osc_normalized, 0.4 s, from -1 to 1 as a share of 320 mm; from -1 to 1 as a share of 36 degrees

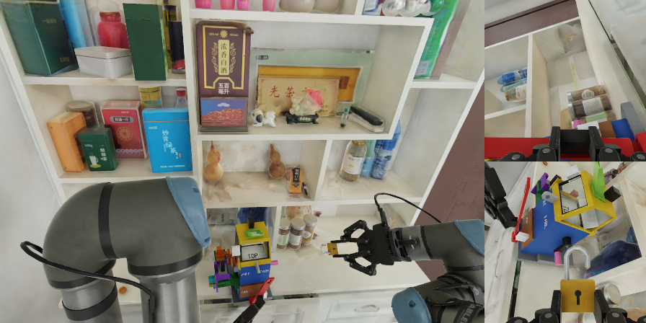R 383 -215 259, 48 66 -58, 78 -1 62, 32. L 352 -5 75, 66 -75 8, 26 13 -96, 29. Camera -95 108 817, 86 -9 -50, -8 -100 3

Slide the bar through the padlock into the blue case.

[0.000, 0.000, 0.000, 0.000, 0.000, 0.000, 0.99, 0.013, 0.002, -0.009, 0.000, 0.000, 0.000, 0.99]
